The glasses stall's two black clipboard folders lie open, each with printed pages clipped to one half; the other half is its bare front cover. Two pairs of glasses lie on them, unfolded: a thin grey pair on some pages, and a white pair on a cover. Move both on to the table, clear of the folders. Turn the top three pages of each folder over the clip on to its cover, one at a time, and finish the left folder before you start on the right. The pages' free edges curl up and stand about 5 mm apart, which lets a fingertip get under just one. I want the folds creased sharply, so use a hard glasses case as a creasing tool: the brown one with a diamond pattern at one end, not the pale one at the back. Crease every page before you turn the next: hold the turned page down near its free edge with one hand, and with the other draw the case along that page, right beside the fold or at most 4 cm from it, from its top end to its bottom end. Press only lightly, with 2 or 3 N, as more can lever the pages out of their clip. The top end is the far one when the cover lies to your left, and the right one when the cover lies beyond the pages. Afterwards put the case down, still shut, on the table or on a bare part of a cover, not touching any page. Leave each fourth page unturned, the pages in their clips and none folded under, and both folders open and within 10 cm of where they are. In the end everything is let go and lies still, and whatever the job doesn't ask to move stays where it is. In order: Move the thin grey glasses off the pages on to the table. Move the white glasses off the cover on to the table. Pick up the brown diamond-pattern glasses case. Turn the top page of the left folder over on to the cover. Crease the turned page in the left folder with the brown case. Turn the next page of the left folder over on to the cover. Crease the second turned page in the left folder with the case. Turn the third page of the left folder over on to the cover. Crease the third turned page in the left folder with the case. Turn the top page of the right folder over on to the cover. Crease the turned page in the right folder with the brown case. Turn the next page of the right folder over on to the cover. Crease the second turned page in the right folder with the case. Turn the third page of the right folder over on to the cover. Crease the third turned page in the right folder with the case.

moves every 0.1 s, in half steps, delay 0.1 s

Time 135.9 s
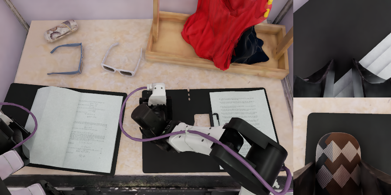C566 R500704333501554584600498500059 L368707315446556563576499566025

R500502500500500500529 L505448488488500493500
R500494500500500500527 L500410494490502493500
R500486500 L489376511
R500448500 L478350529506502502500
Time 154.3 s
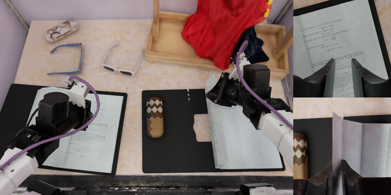C566 R546682335465568564589545501010 L442682321528566570593500463025

R505486516512512499500
R509486517512512499500
R511486517512512501500
R511486515510512501500
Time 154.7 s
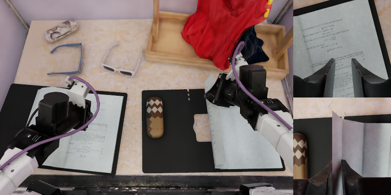C566 R545682335466568565590543501010 L442682321528566570593500463025

R509486515510510501500
R507486512510508501500
R506488508508506500500
R504492506506504500500
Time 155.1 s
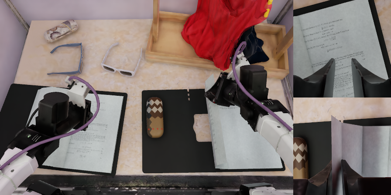C566 R545681336468567568590544499010 L442682321528566570593500463025

R502496502
hold
hold
hold
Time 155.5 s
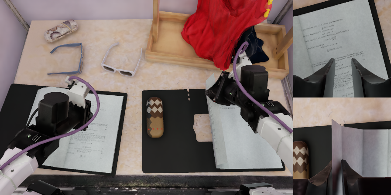C566 R546680337469565570590544499010 L442682321528566570593500463025

R476508499498498496540
R452512497500500494540
R430516498501500490540
R428520500501502490539
